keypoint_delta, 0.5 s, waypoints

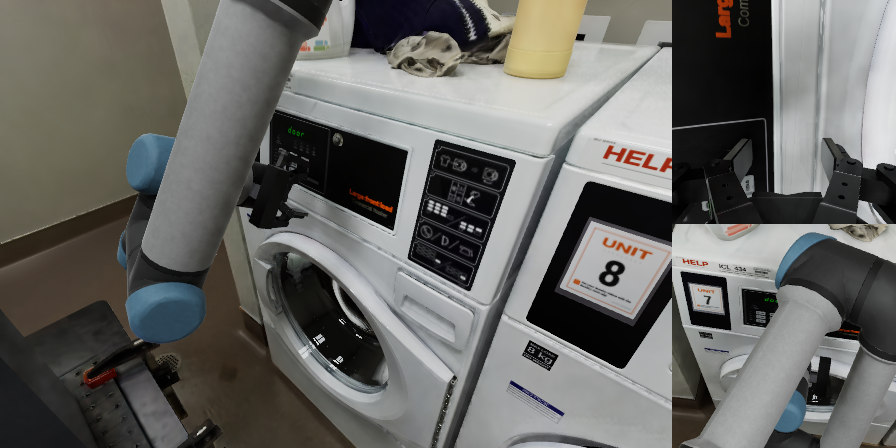R -66 338 575, 59 54 60, -37 84 -39, 55. Camera 140, -1 57 82, 100 3 0

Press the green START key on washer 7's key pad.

R477486485499505501492512492
